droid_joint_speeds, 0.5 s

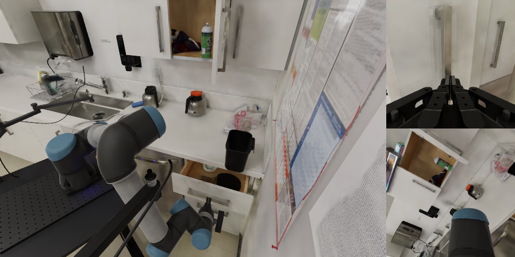R joints -256 -28 93 -122 -36 -35, 454 -444 -105, 70 51 -49, -44 -23 -87, 1. Camera 15 -805 770, 55 60 -57, 74 -67 0

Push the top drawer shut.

[0.08, 0.01, 0.00, -0.12, 0.04, 0.13, 1.00]
